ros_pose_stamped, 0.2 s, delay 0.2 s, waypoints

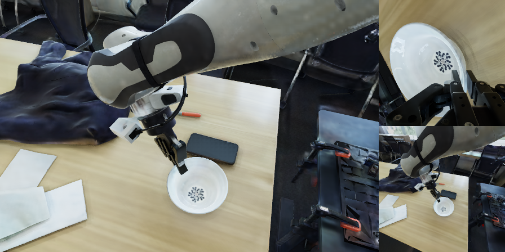R 562 98 54, -48 31 -82, 67 -47 -57, 15. Camera 444 392 578, 20 -63 -75, -95 -30 0
pose: {position: {x: 0.5616, y: 0.0977, z: 0.0540}, orientation: {x: -0.843, y: -0.446, z: 0.148, w: 0.262}}
gripper: {position: 0.0153}

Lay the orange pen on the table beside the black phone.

pose: {position: {x: 0.5595, y: 0.0997, z: 0.0546}, orientation: {x: -0.845, y: -0.445, z: 0.139, w: 0.264}}
gripper: {position: 0.0439}
